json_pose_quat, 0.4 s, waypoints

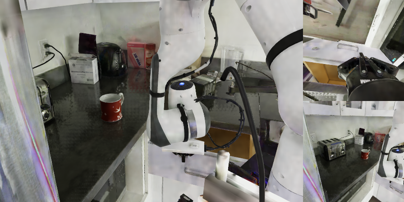R 400 -145 -68, 9 -23 -97, 83 55 -5, 0. Camera -71 489 539, 65 -63 -42, -70 -71 0
{"arm": {"position": [0.400, -0.145, -0.068], "rotation": [0.094, 0.469, 0.875, -0.079], "gripper": 0.000}}

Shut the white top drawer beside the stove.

{"arm": {"position": [0.425, -0.180, -0.073], "rotation": [0.102, 0.472, 0.872, -0.075]}}
